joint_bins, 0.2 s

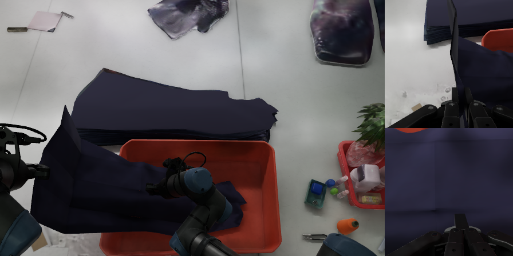R joints -35 -109 -105 -24 106 59, 440 220 184, 7 57 -82, 2 -82 -57, 0. L joints -37 -69 -81 -101 73 50, 385 466 554, 43 7 -90, -1 -100 -8, 9. Camera 146 52 1277, 47 3 -88, 6 -100 0

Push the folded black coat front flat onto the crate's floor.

128 127 128 129 128 128 0 128 128 128 128 128 128 0
